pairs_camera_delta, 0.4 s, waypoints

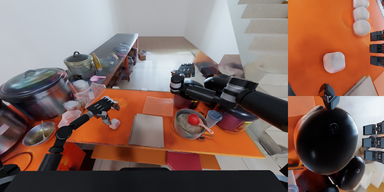R 341 -143 883, 27 69 67, -90 43 -9, 88, tips -112 -49 140, -140 -149 138, -114 -170 138, -91 -190 130. L -266 172 772, -5 80 60, -13 -60 79, 114, tips -112 41 144, -161 174 130, -136 197 129, -109 215 122. Base. Camera 773, 0 -75 -66

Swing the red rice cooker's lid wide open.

R: position x=+20 y=+19 z=+15 rotation rx=+0.0 ry=+0.3 rz=-0.2 grip=-1 thumb thumb_x=+0 thumb_y=+1 thumb_z=+0 index index_x=+0 index_y=+0 index_z=+0 middle middle_x=+0 middle_y=+0 middle_z=+0 ring ring_x=-1 ring_y=-1 ring_z=+0 | L: position x=+0 y=+0 z=+0 thumb thumb_x=+0 thumb_y=+0 thumb_z=+0 index index_x=+1 index_y=-1 index_z=+0 ring ring_x=+0 ring_y=+0 ring_z=+0 | base forward=+0 left=+0 turn_left=+0.0
